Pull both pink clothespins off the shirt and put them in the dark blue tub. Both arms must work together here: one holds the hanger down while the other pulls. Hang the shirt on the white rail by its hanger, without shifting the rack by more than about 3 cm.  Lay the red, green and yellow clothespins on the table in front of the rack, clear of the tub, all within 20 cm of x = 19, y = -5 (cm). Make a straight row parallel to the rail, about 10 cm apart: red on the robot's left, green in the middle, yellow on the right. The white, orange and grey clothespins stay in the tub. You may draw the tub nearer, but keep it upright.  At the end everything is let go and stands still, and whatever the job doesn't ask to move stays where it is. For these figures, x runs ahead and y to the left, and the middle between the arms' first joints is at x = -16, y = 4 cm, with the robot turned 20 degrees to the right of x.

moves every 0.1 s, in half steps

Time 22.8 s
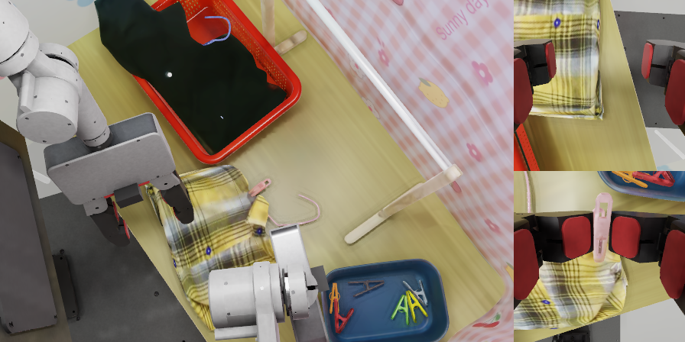C579 R517771249508600502523500403003e504643180 L446766276512593466405501470106e415598329

R498496498
hold
hold
hold
R504500501500504500498e500500502
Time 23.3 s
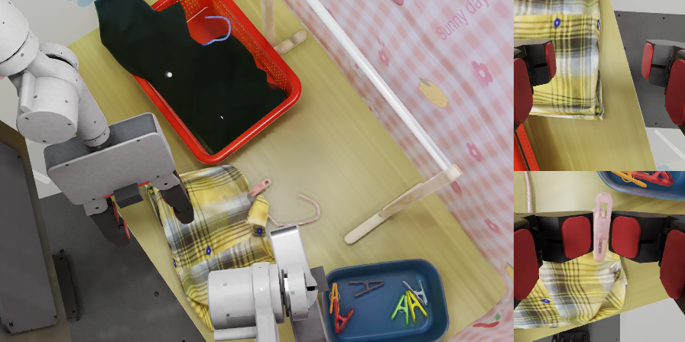C579 R517770249508600502523500403003e504643180 L446766276512593466405501470106e415598329

R514504500502518500498e499498504
R529508498504534499498e500498502
R545510497504548499498e499498504
R557510497506558499498e499498506
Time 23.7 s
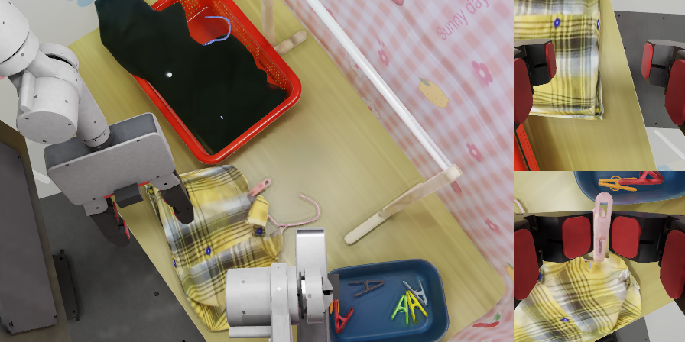C579 R522772248509600502500502400003e503642180 L446766276512593466405501470106e415598329

R565508496509564497498e500496502
R576506494510568498498e498496502
R582504495511570496498e497496504
R584500493511568494498e497496504
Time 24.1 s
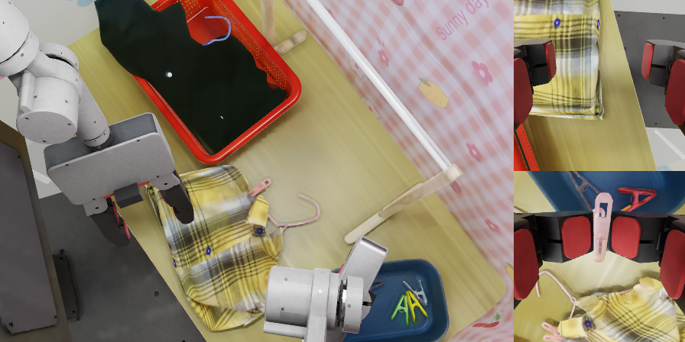C579 R540773247513599503447510416003e503641181 L446766276512593466405501470106e415598329

R578496494513560494498e498496502
R568494492511550496498e500496500
R551494496509538497498e500498502
R529496496507522497498e500498500
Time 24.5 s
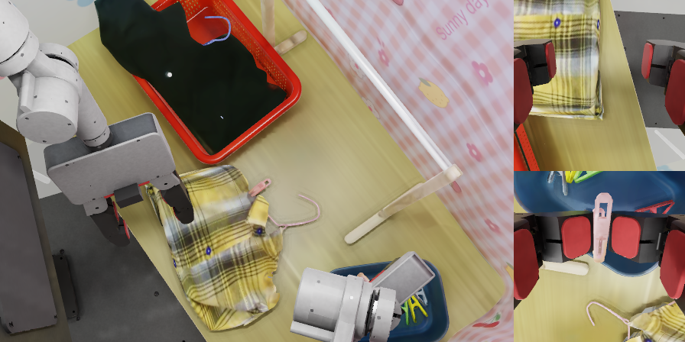C579 R553772245518598505424517438003e503641181 L446766276512593466405501470106e415598329

R512498498502508498498e500496498
hold
hold
hold
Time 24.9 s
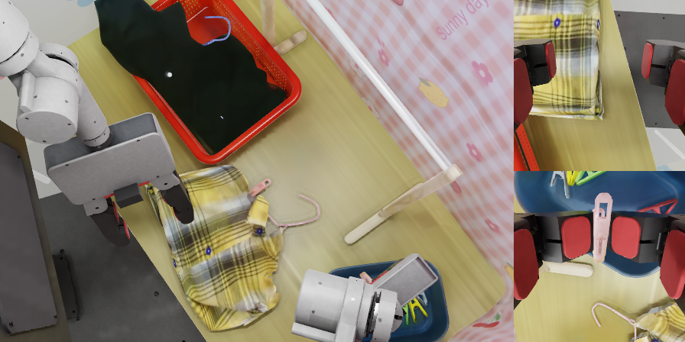C579 R554772246519598506422518441003e503641181 L446766276512593466405501470106e415598329

hold
R502512500
R504524499
R504530499
R504528499
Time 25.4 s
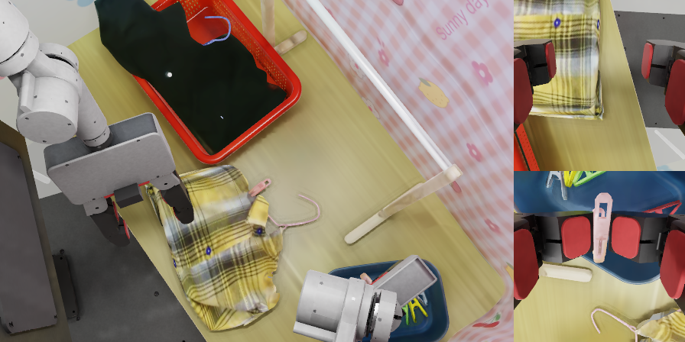C579 R555776245519598506422518441003e503643182 L446766276512593466405501470106e415598329

R504528499
R504528499
R502526498500502500514
R502524500
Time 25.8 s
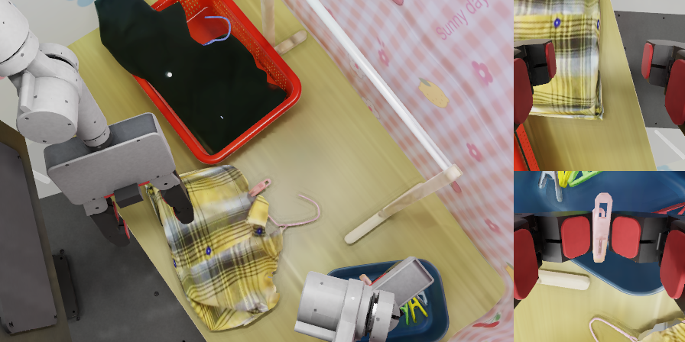C579 R556782245519598505421518441013e504647183 L446766276512593466405501470106e415598329

R502512500500500500517
R500504500
R500498500500500500515
R500494500500500500517
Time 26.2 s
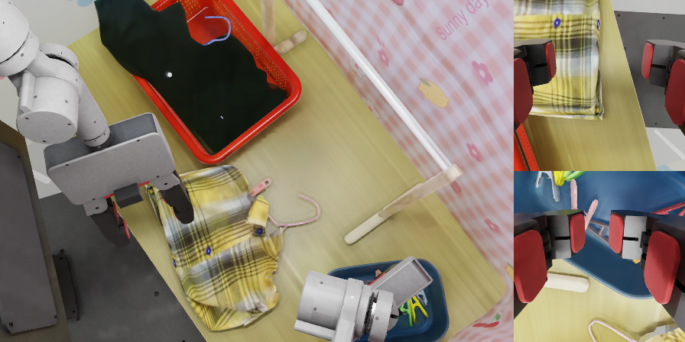C579 R555783245519598505421518441032e504647183 L446766276512593466405501470106e415598329

R500482500500500500522
R500474500500500500529
R500478500
R500478500500500500519
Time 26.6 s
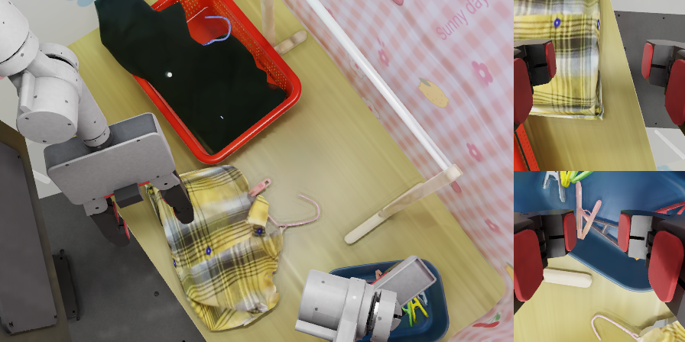C579 R556778245519598505421518441066e504645182 L446766276512593466405501470106e415598329

R500474500500500500520
R500474500500500500505
R500474500500500500517
R500472500500500500520
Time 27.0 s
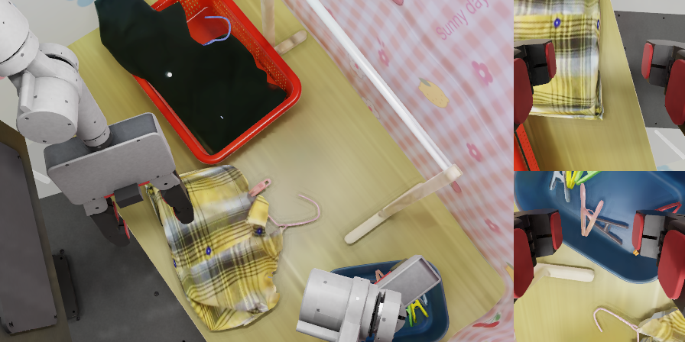C579 R556773245519598505421518441095e503642182 L446766276512593466405501470106e415598329

R500474500500500500506
R500478500500500500508
R500480500500500500510
R500488500
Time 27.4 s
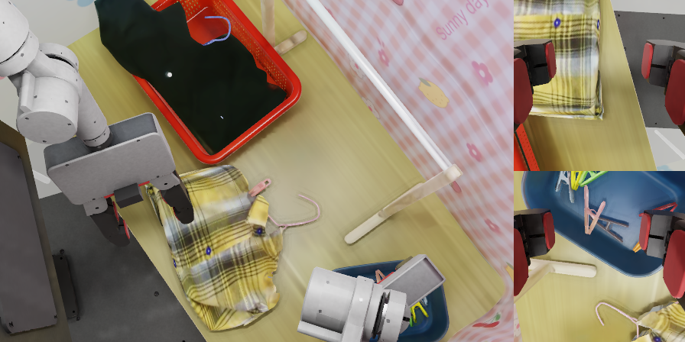C579 R556769245519598505421519441106e503640181 L446766276512593466405501470106e415598329

hold
hold
hold
R497502506500496500500e500500502
R489504520498484500500e499502508
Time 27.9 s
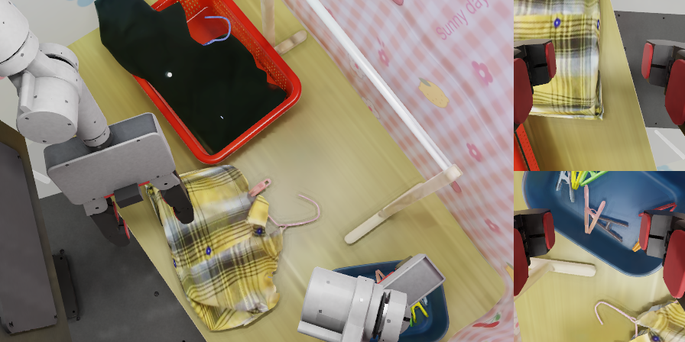C579 R556768245519598505422518441106e502639181 L446766276512593466405501470106e415598329

R476506539498470498500e498506514
R462506561499456496500e495508519
R452510573497446495500e494512527
R440510586497438495500e490514537
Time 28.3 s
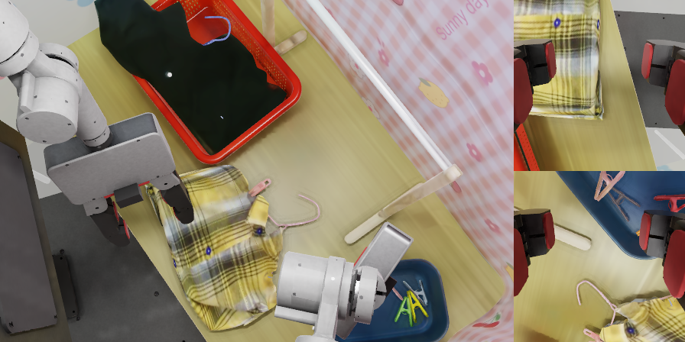C579 R549769256519598509443519420106e502641185 L446766276512593466405501470106e415598329

R431510594497430493500e488514537
R422510599497426491500e488516539
R416508598497426491500e486516538
R410506597499426492500e486516538
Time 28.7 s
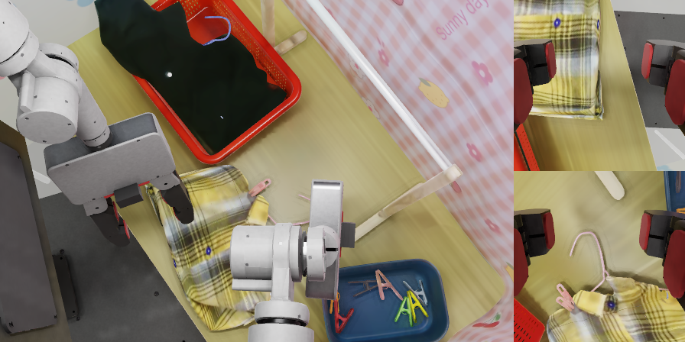C579 R531772279517597518500518402106e499644194 L446766276512593466405501470106e415598329

R409502591502430490500e485514532
R412500581502436490500e485514530
R418500572502442490500e485514530
R430500558501452492500e488510524
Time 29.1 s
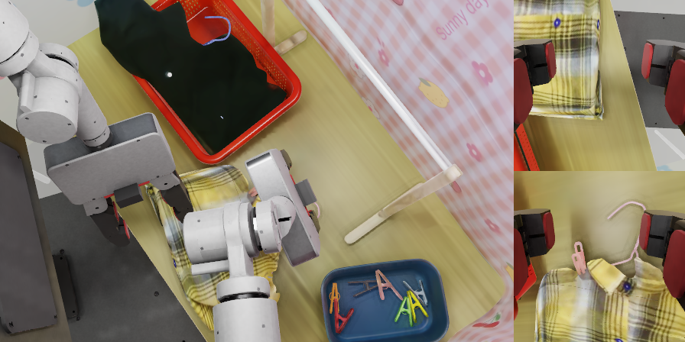C579 R515772294514596525541518411106e496647199 L446766276512593466405501470106e415598329

R447498542501466494500e491508519
R470498526501480496500e494504509
R488498510500492498500e498502502
R498500502
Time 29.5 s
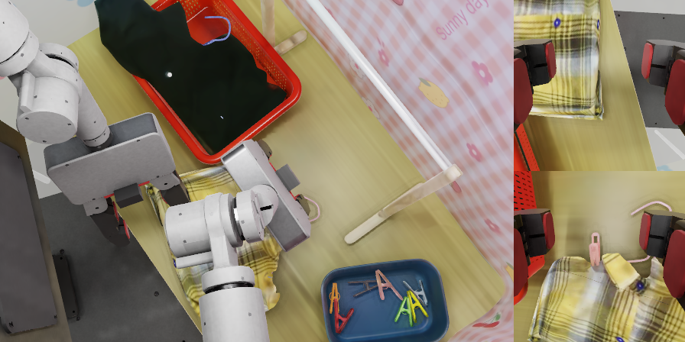C579 R508771300512595528556517419106e495648202 L446766276512593466405501470106e415598329

hold
hold
hold
R500502500500500500489 L507508507
R500504500500500500489 L514516514
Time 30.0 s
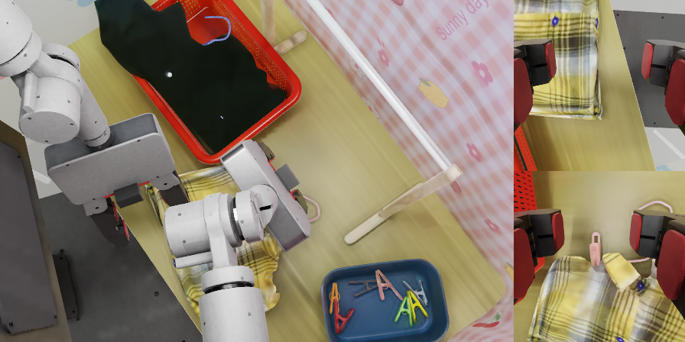C579 R507772300512595528557517419085e495648202 L445767276511593466405501470106e416598329

R500506502500500500507 L514518516
R498506502e507522495 L516518515
R498506500e507526493 L514518514
R498506502 L514518514
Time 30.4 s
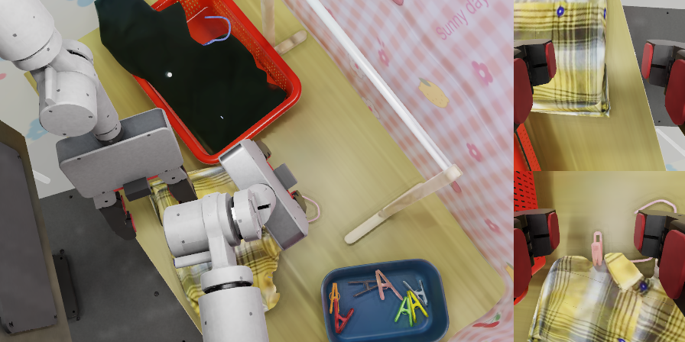C579 R507773300512595528557517419093e495651202 L448771280511594467405500470106e422602333

R500506500500498500500 L516520515
R498506502 L514518512
R498506502500498500487 L512516512
R498506502500498500489e505522497 L512516512
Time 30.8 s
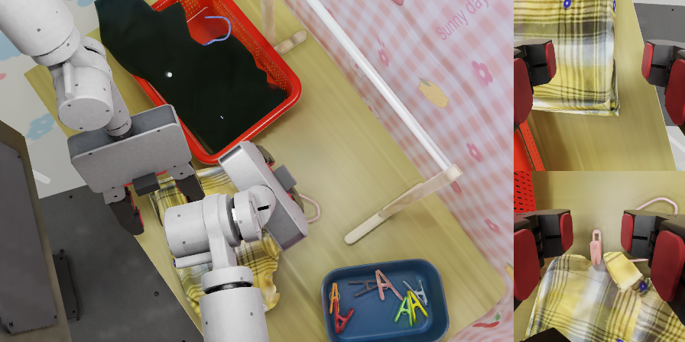C579 R506774300511595528558517420065e496652202 L451774282511594466405500470106e426605335

R498508502500500500515e505526495 L512516512
R500508500 L509514509
R498506500 L509512507
R500504500500498500500 L509512507
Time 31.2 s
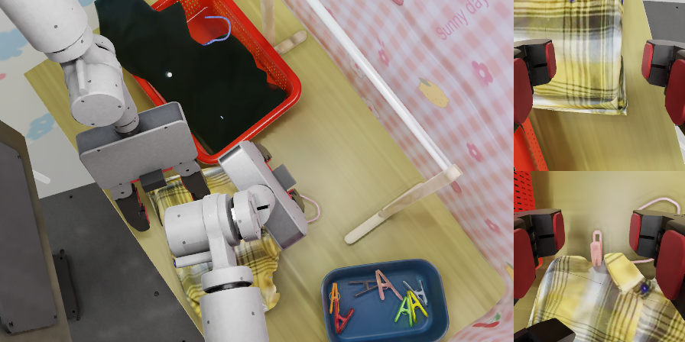C579 R506775301511595528558517420081e496656202 L453777285511594466405500470106e430608338

R500504502 L509510507
R498504502500498500508 L507508507
R498504500e503520496 L505508507
R498506502500500500489e503526496 L503508505
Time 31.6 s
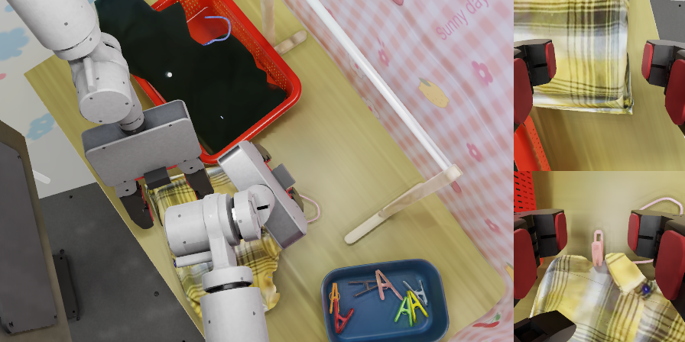C579 R506776301511595528559517421078e496658202 L455779286511594466405500470106e431610339

R500510500500500500494 L504506503e501504494
R498510502 L502506502e501504492
R498508502 L502506500
R498506502 L502506500
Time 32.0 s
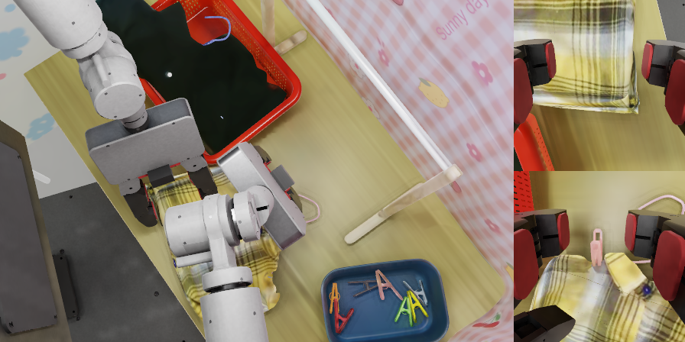C579 R505778301511595528559517421069e496661202 L456780287511594467405501470106e432611339

R498506502500498500500 L502504500
R500504500500498500506e503518496
R500504500500498500487e503520496 L500502500
R498504502500500500489 L500504500
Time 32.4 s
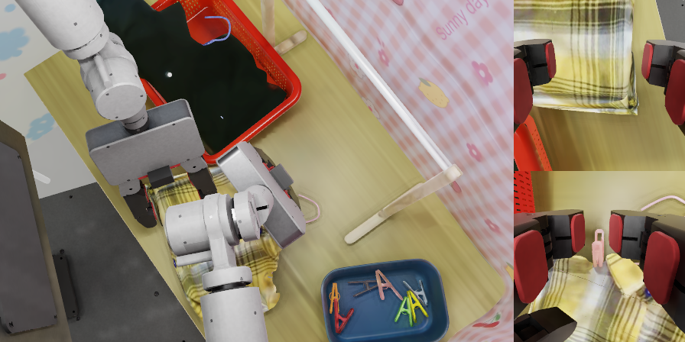C579 R505779302511595529560517421037e496663202 L456781287511593466405500470106e432611339

R498506500500500500517
R500506500 L500504500
R500504502500498500507
R498504502 L500504500
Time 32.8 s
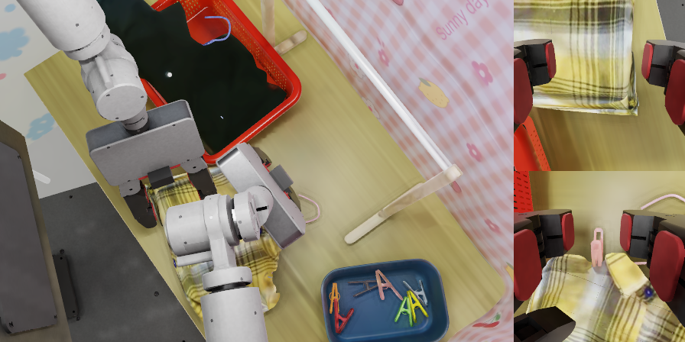C579 R505780301510595528560517422057e496664202 L456781287511593466405500470106e433612339

R498504500e500518498
R500504500500500500510e500520498 L500502502
R498506502 L502504502
R498506500 L502504500
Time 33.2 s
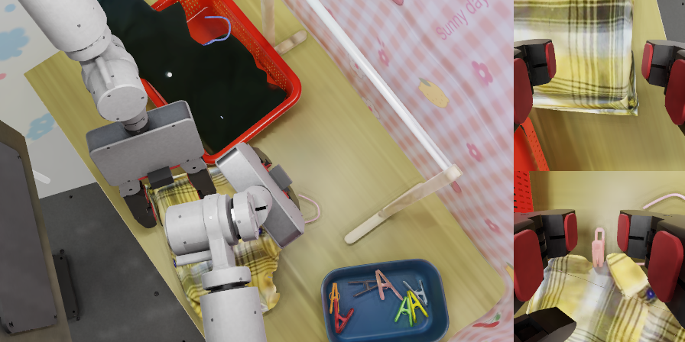C579 R504781302510595529560517422061e496667202 L456782287511594466405500470106e434612340

R498504500500500500507 L500504500
hold
R500502500500500500507
hold
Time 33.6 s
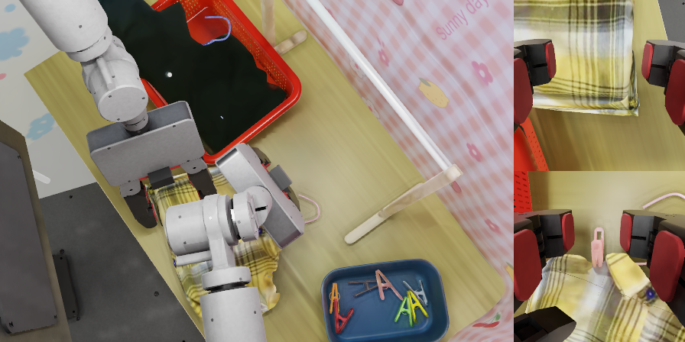C579 R504781301510595528560517422057e496667202 L456783287511594466405500470106e434613340

hold
R500500500500500500506
hold
hold
